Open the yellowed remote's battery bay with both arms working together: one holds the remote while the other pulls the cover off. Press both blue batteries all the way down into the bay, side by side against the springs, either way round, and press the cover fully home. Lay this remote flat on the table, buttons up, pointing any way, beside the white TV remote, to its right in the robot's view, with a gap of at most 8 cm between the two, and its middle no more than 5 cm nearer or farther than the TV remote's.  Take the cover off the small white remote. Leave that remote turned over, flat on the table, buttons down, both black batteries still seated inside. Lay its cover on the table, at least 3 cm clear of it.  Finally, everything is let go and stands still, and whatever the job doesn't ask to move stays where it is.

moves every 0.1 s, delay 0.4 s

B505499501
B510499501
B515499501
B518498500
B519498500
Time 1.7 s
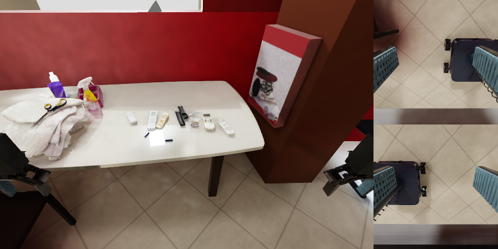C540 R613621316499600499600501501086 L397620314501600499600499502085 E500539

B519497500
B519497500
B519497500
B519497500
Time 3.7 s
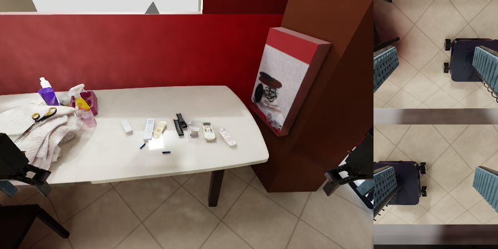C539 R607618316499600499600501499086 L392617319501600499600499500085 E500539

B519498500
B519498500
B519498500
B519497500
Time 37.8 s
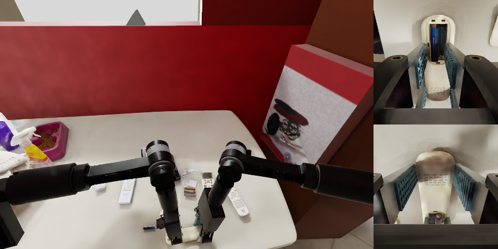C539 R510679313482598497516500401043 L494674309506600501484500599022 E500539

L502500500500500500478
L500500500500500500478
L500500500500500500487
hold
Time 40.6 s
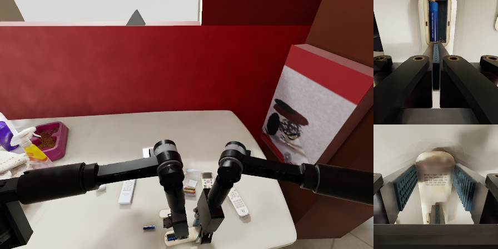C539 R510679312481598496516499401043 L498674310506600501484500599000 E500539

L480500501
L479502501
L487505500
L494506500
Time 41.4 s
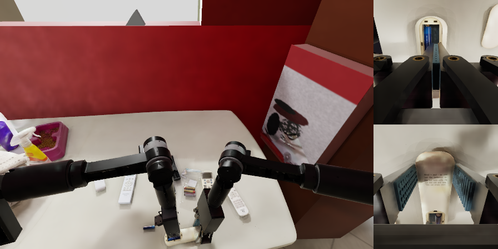C539 R510679312481598496516499401043 L490673310505600501484500599000 E500539

L500500499
L499500498
L499501498
L498501498
L498501498
L499501498
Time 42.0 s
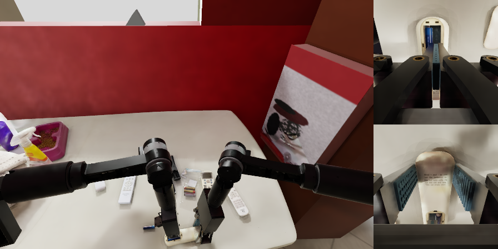C539 R510679312481598496516499401043 L490673310506600501484500599000 E500539

hold
L499501499
L499502500
L500502500
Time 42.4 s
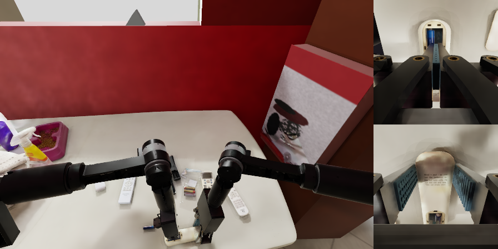C539 R510679312481598496516499401043 L490673309506600501484500599000 E500539

L500502500
L500502500
L500502500
L500503499
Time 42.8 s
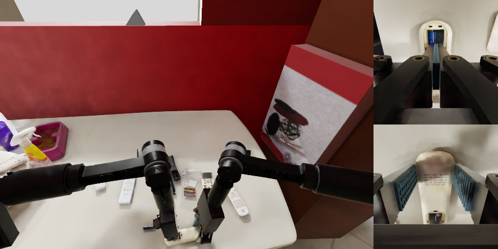C539 R510679312481598496516499401043 L489674309506600501484500599000 E500539

L500503499
L500502500
L500502500
L500502500
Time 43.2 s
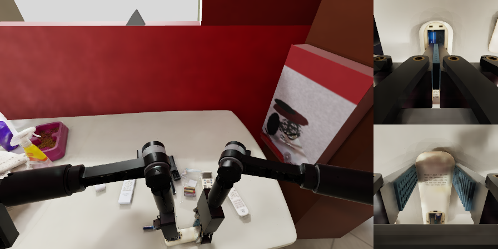C539 R510679312481598496517499401043 L489675309506600501484500599000 E500539

L500502500
L500502500
L500503500
L500500500
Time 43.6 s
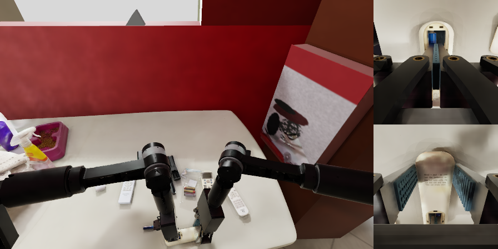C539 R510679312481598496517499401043 L489676309506600501484500599000 E500539

L500500500
L499500500
L499499500
L500498500
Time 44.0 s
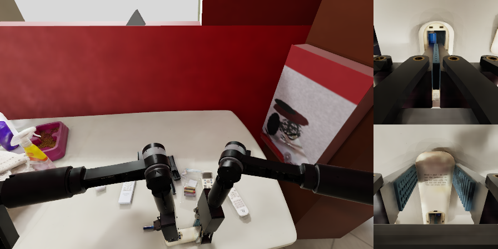C539 R510679312481598496516499401043 L489676309506600501484500599000 E500539

hold
hold
L494483501
L489466503
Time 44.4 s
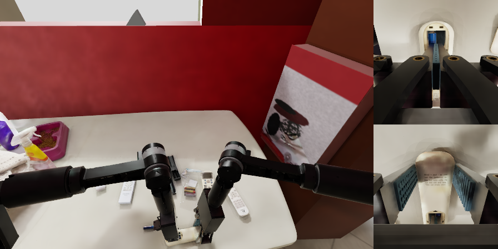C539 R510679312481598496517499401043 L490676309506600501484500599000 E500539

L469470512500501502536
L451481519500503504536
L448493521500502504531
L453501518500502503511
L472510510
L490516504
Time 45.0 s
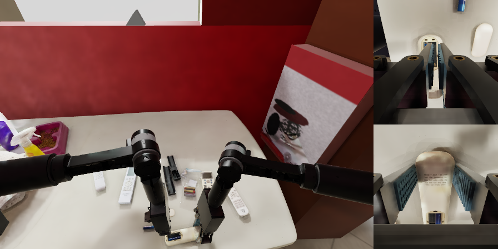C539 R510679312481598496517499401043 L477665313503600500487500599024 E500539

L499510500
L499503499
hold
hold
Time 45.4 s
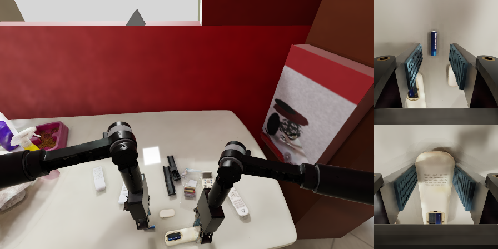C539 R510679312481598496517499401043 L465668318500600500489500599034 E500539

L501516501500500500492
L501533501500501500492
L500527499499501500493
L500514498
L500506500
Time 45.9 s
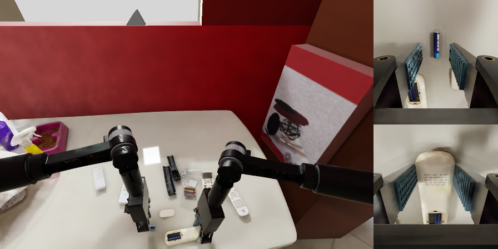C539 R510679312481598496517499401043 L465671318500600500489500599033 E500539

L500503500
L500501500500500500475
L500500499500500500475
L500500499500500500485
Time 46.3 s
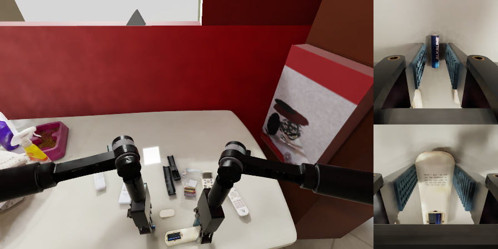C539 R510679312481598496517499401043 L465679318500600500490501599024 E500539

L500500500500500500491
L500500500500500500491
L500500500500500500491
hold
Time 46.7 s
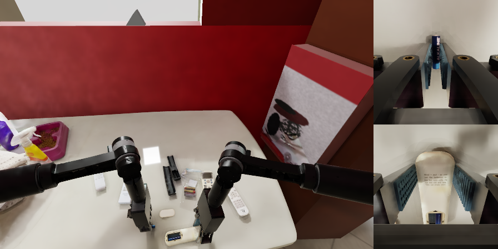C539 R510679312481598496517499401043 L465679318500600500490500599009 E500539

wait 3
L504481498
L508462497
L526464490501498498491
L541472484501496497491
L547493481500497497491
L547511481500498497491
L527518488
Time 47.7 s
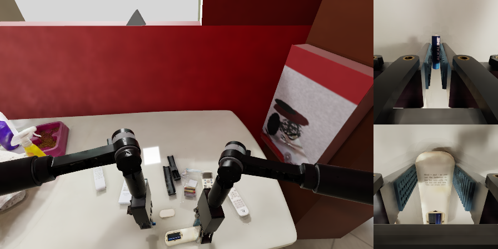C539 R510679312481598496517499401043 L469668317501600500487500599009 E500539

L509518496
L500511501
L500503500
hold
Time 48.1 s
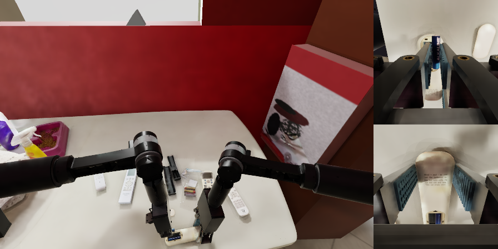C539 R510679312481598496516499401043 L487669309506600500485501599009 E500539

hold
L501504501
L502507502
L502505501
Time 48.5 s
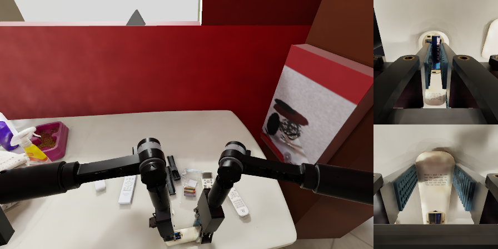C539 R510679312481598496517499401043 L486673309505600500484501599009 E500539

L501502500
L500501500500500500515
L500500500500500500515
L500500500500500500514
L500500500500500500506
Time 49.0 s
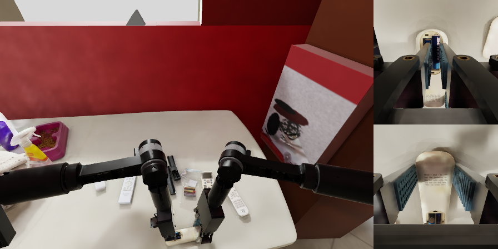C539 R510679312481598496517499401043 L487674310505600500484501599009 E500539

hold
hold
hold
L491500499
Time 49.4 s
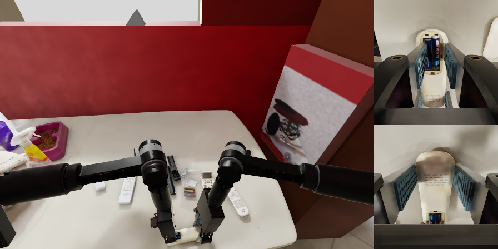C539 R510679312481598496517499401043 L487674310505600500484501599021 E500539

L482499497
L478499497
L478499497
L486500498
L495501500
L499501500500500500478
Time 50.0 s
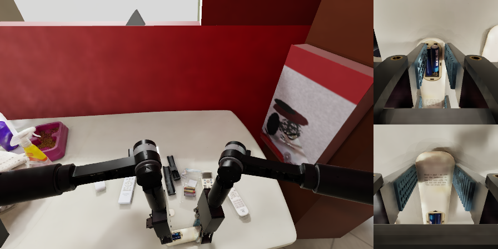C539 R510679312481598496517499401043 L482674309505600500484501599022 E500539

L500500500500500500478
L500499500500500500487
hold
hold
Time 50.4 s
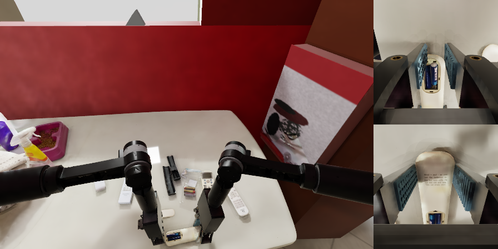C539 R510679312481598496517499401043 L477674309505600500483501599013 E500539

hold
L505500501
L509500501
L508500501
L505500501
L502500501
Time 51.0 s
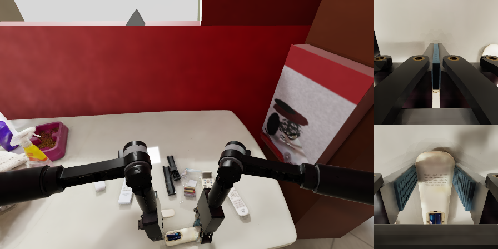C539 R510679312481598496517499401043 L478674308505600500484501599000 E500539

hold
hold
hold
L502499500
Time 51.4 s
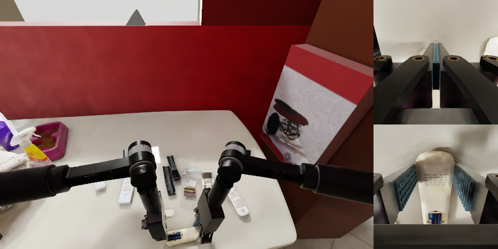C539 R510679312481598496516499401043 L480674309505600500484501599000 E500539

L504499501
L503500501
hold
L501502500
L500503500
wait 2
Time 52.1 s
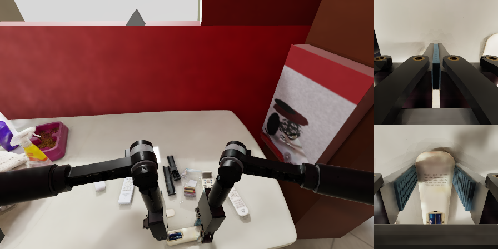C539 R511679313482598496516499401043 L481674309505600500484501599000 E500539

L496500500
L491500499
L492495499
L495490499
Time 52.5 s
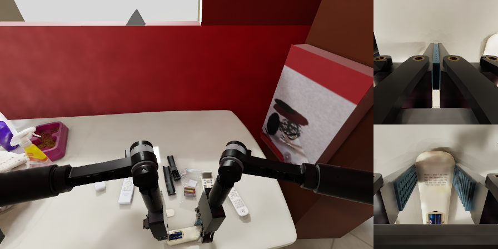C539 R511679313482598497516499401043 L481675309505600500484501599000 E500539

L506492499
L514495499
L519498499
L520500500
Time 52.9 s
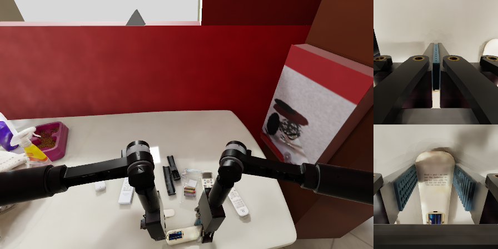C539 R511679313482598497516500401043 L479673309505600500484501599000 E500539

L513503499
L506505499
L502503500
hold
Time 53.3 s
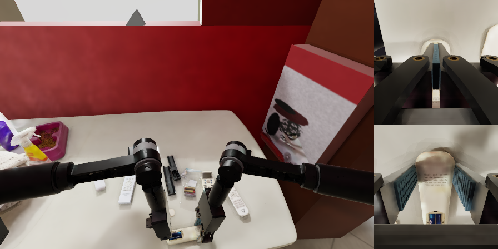C539 R511679313482598497516500401043 L486672309505600500484501599000 E500539

hold
hold
L500501501
L502501501
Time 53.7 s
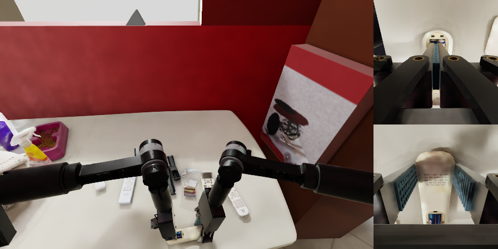C539 R511679313482598497516500401043 L488673309505600500484501599000 E500539

L502501501
L502501501
L502502501
hold
hold
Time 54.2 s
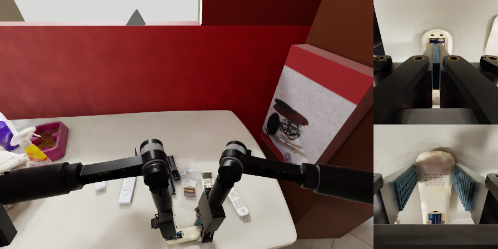C539 R511679313482598497516500401043 L488673309505600500484501599000 E500539

L500501500
L500502500
L500502500
L500502500
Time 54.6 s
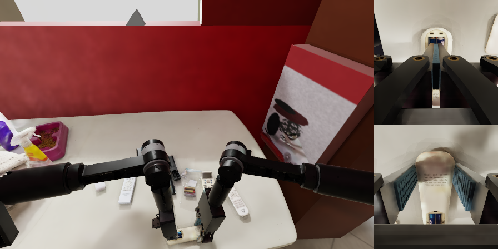C539 R511679313482598497516500401043 L488674309505600500484501599000 E500539

L500502500
L500502500
L500502500
hold
L500502500
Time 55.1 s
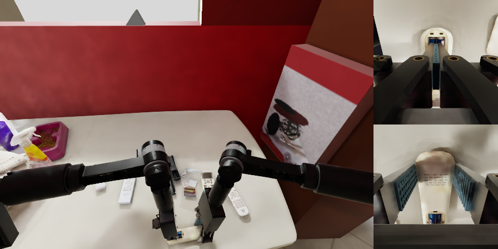C539 R511679313482598497516500401043 L489675309505600500484501599000 E500539

L500502500
L500502500
hold
L500502500
